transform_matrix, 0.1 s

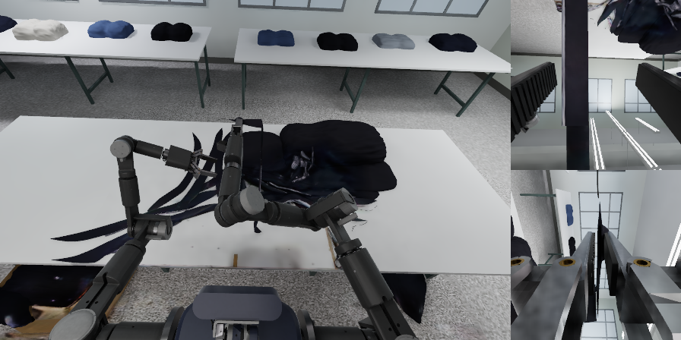R 551 29 761, 100 -3 0, 0 1 100, 8. L 581 130 514, 8 -90 -43, 100 9 -1, 71. Camera -53 -17 1211, 67 -1 -74, 1 -100 3
right matrix: 0.026 0.004 1.000 0.551 1.000 0.010 -0.026 0.029 -0.010 1.000 -0.004 0.761; gripper: 0.008
left matrix: -0.046 0.996 0.076 0.581 0.423 0.088 -0.902 0.130 -0.905 -0.010 -0.425 0.514; gripper: 0.071

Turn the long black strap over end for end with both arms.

right gripper: 0.002
left matrix: -0.047 0.996 0.074 0.580 0.423 0.087 -0.902 0.127 -0.905 -0.011 -0.426 0.513; gripper: 0.075
